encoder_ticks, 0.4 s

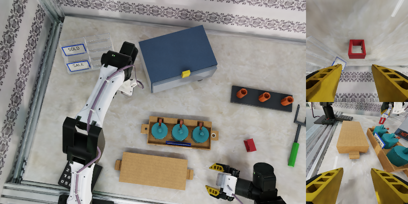R joints 15 66 10 3 -54 -52, 162 -125 51, 14 86 -48, 99 -12 8, 58. L joints -11 135 119 -80 -29 79, 444 306 76, -1 50 -87, -100 1 1, 61. Camera 188 83 946, 24 3 -97, 13 -99 0
2221,2796,2159,2078,1438,1458,58,1925,3589,3407,1139,1723,2947,61

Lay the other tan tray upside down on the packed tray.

2221,2796,2159,2078,1438,1458,57,1920,3604,3373,1190,1726,2940,62
